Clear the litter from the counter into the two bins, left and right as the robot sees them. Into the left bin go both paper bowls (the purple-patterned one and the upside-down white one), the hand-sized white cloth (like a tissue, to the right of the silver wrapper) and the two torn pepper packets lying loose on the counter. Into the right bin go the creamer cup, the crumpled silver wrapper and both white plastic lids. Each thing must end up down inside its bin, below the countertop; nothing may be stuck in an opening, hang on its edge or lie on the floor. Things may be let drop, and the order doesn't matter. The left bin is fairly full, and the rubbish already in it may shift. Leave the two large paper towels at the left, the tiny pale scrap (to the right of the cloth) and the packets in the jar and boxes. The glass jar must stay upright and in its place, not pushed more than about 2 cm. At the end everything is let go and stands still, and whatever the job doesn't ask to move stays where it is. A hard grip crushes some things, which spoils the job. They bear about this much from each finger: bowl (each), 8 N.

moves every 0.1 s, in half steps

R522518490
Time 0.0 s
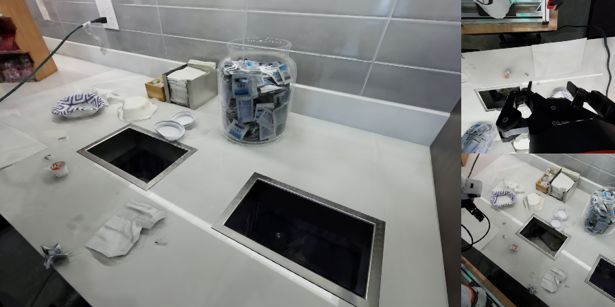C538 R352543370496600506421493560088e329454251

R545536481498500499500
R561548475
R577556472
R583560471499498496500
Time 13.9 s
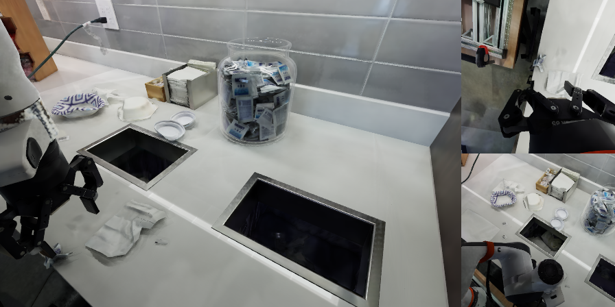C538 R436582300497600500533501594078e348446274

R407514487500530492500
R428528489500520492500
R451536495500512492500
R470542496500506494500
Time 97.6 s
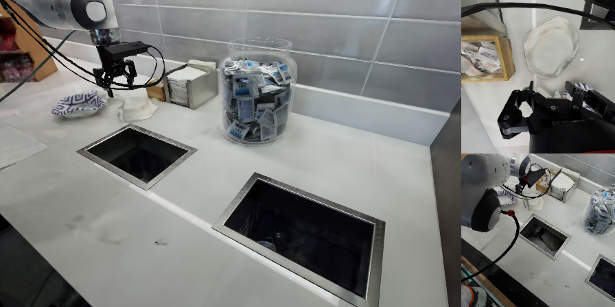C538 R398585448496600501447499415082e377476338

R509504504497504490500
R509504502497504490500
R508504500497504490500
R504504501498502492500
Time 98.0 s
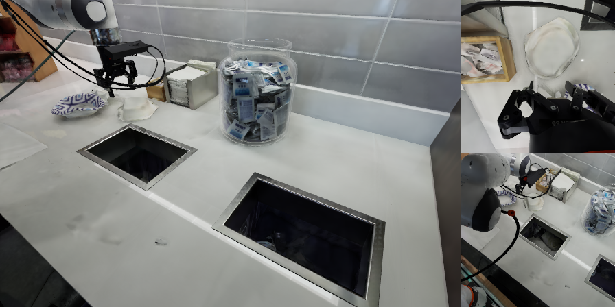C538 R399585449498600501446499416082e376476339

R504504499498502494500
R504502499
R504500499
hold
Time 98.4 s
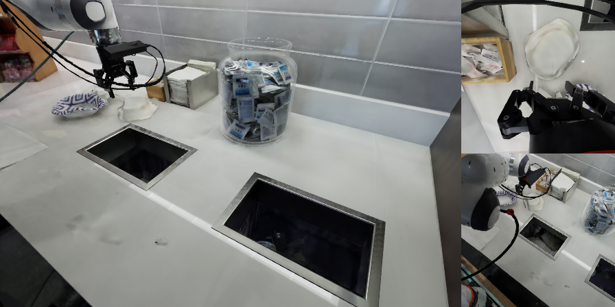C538 R399586449500600500445500416082e376477339

hold
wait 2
R501516502
R503532503
R504544505
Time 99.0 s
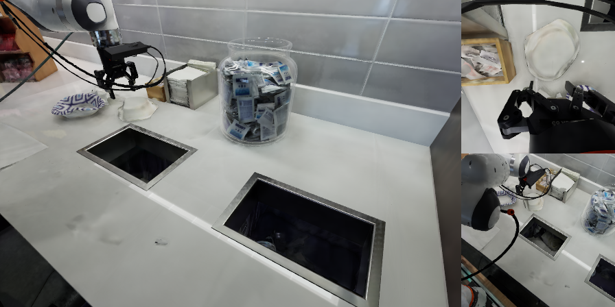C538 R399587448500600499445499416082e376477340

R505548509
R503542512
R504532513
R502520514
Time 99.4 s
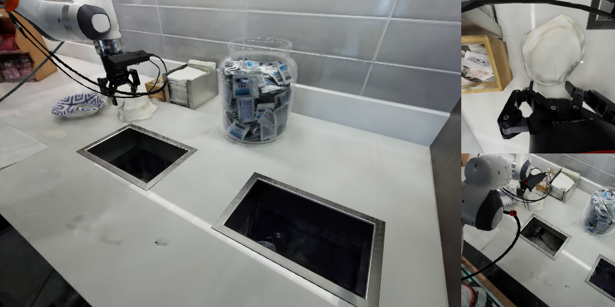C538 R400593448499600498445498416082e377480342

R502512514
R510506507504502499500
R519504501504506499500
R537504492504512499500
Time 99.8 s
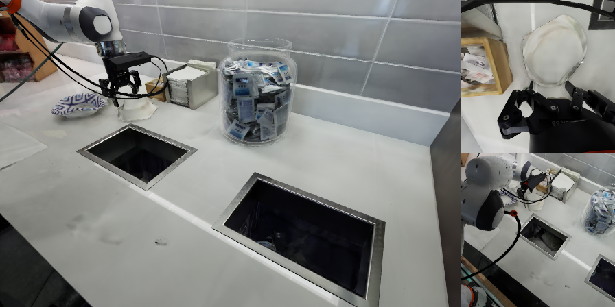C538 R401594448500600498444498417082e378481342

R551504484504516499500
R567502473506524500500
R577500464506532500500
R556500470507526502500
